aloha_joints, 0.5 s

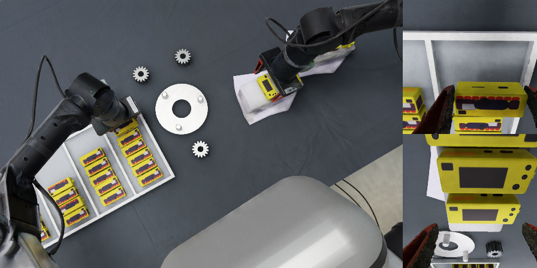R joints 24 117 -54 -11 -66 158, 353 -263 103, 2 29 -96, -100 9 0, 71. L joints -24 168 -101 15 82 -65, 475 72 47, -3 -2 -100, -6 -100 2, 60. Camera 217 8 919, 15 -10 -98, -55 -84 0
[-0.427, 2.934, -1.765, 0.264, 1.431, -1.131, 0.69, 0.412, 2.037, -0.951, -0.191, -1.159, 2.762, 0.82]

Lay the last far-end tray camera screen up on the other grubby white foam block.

[-0.495, 2.913, -1.924, -0.109, 1.265, -1.039, 0.54, 0.431, 2.007, -1.066, 0.057, -0.903, 2.404, 1.00]
